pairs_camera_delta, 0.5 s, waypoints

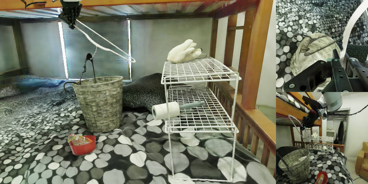R -296 -299 858, -21 52 82, 41 -72 56, 11. Camera 506, -2 -95 -30

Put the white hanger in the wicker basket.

position x=-70 y=+3 z=+66 rotation rx=+3.2 ry=-8.8 rz=+22.2 grip=-11
